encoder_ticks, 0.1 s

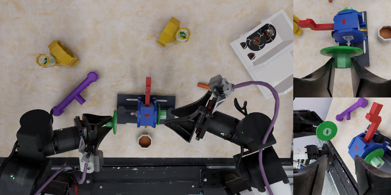R joints 20 75 52 -4 -45 37, 286 -62 226, 35 88 -32, 39 -45 -81, 50. L joints -13 72 55 -36 59 66, 260 115 193, 10 -90 -42, -97 1 -26, 28. Camera 401 23 783, -11 -3 -99, 0 -100 3
2270,2898,2635,2004,1534,2470,50,1898,2870,2671,1640,2717,2801,28

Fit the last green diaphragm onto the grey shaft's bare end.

2266,2904,2606,2020,1510,2347,50,1880,2898,2597,1761,2713,2782,0
